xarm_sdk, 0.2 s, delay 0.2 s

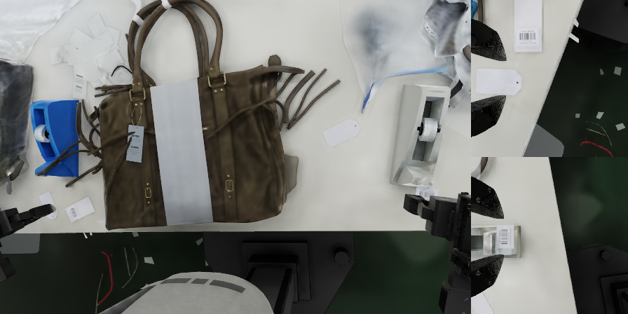R 161 -400 129, 0 0 -100, 18 98 0, 52. L 141 579 28, 0 0 -100, -35 94 0, 50. Camera 303 -213 850, -4 25 -97, -8 -97 -25
right.set_servo_cartesian([161.5, -399.6, 129.5, 179.9, 0.0, 169.5])
right.set_gripper_position(479)
left.set_servo_cartesian([141.0, 579.1, 27.6, 179.9, -0.2, -159.6])
left.set_gripper_position(462)

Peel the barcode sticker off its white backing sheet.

right.set_servo_cartesian([161.4, -399.7, 129.4, 179.9, 0.0, 169.5])
right.set_gripper_position(487)
left.set_servo_cartesian([134.2, 510.9, 28.6, 180.0, 0.1, -159.2])
left.set_gripper_position(363)
